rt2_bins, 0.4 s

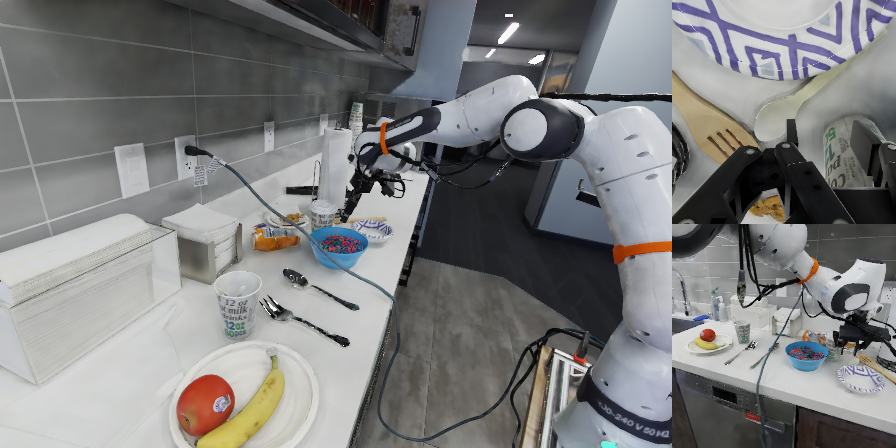R 748 -210 74, 27 12 -96, -45 89 -1, 44. Camera 202 643 491, 51 -76 -40, -79 -60 11

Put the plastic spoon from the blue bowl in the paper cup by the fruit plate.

0 128 128 127 128 128 128 128
